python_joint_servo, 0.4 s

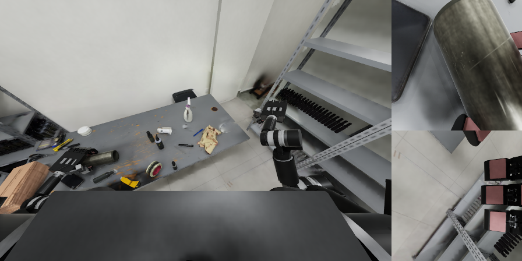R joints 130 -77 -110 -104 -39 73 18, 626 -487 322, 76 15 -63, 16 -99 -4, 40, tips -23 92 160, -33 131 159, -39 153 137, -35 171 109. L joints 82 26 140 71 106 -38 18, 419 781 55, 42 -64 -64, -71 -67 20, 80, tips -33 -93 161, 4 -188 193, -11 -202 162, -15 -214 128. Torso joints 11. Base. Camera 113 -3 867, 61 -1 -79, 0 -100 1
right.servo_j([2.261, -1.345, -1.913, -1.819, -0.688, 1.280, 0.322])
right.gripper.move(0.040)
right.move_thumb(-0.023, 0.092, 0.160)
right.move_index(-0.033, 0.131, 0.159)
right.move_middle(-0.039, 0.153, 0.137)
right.move_ring(-0.035, 0.171, 0.109)
left.servo_j([1.430, 0.449, 2.442, 1.235, 1.853, -0.658, 0.308])
left.gripper.move(0.080)
left.move_thumb(-0.033, -0.093, 0.161)
left.move_index(0.004, -0.188, 0.193)
left.move_middle(-0.011, -0.202, 0.162)
left.move_ring(-0.015, -0.214, 0.128)
torso.move(0.011)
base.move(0.000, 0.000, 0.000)

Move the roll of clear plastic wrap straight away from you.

right.gripper.move(0.039)
right.move_thumb(-0.023, 0.093, 0.160)
right.move_index(-0.033, 0.130, 0.159)
right.move_middle(-0.040, 0.153, 0.136)
right.move_ring(-0.035, 0.170, 0.108)
left.servo_j([1.424, 0.452, 2.444, 1.230, 1.856, -0.653, 0.309])
left.gripper.move(0.068)
left.move_thumb(-0.039, -0.090, 0.160)
left.move_index(0.006, -0.182, 0.187)
left.move_middle(-0.007, -0.199, 0.158)
left.move_ring(-0.014, -0.211, 0.125)
